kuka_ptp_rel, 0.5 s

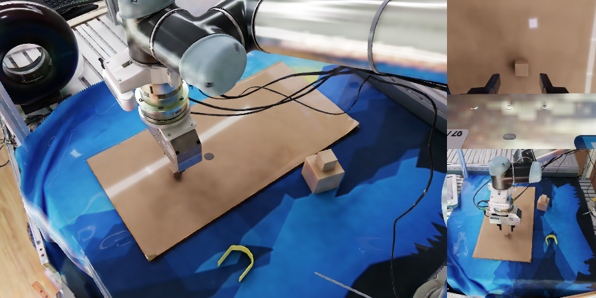R joints 6 -75 96 -111 -90 -77, 552 173 67, -1 1 -100, 99 -12 -1, 51. Camera 131 391 712, 46 -39 -80, -64 -77 1

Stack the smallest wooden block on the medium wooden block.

PTP_REL {A1 -0.09, A2 0.84, A3 3.01, A4 -4.33, A5 -0.05, A6 -0.67}
GRIP(51.5)
